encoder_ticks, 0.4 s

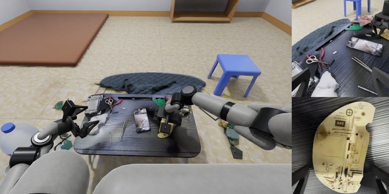R joints -31 17 -48 -70 -67 -37 -66, 493 -50 12, 1 0 -100, 26 97 0, 89. L joints 39 45 34 -121 27 -3 -55, 438 296 160, 69 -66 -30, -72 -68 -15, 89. Torso joints 200. Base. Camera 61 59 656, 70 0 -71, 0 -100 0
1695,2245,1498,1252,1281,1625,1292,89,2497,2556,2433,673,2361,2010,1418,89,200,0,0,2048

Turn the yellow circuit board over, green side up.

1694,2243,1498,1255,1281,1624,1295,57,2497,2556,2433,673,2361,2010,1418,89,200,0,0,2048
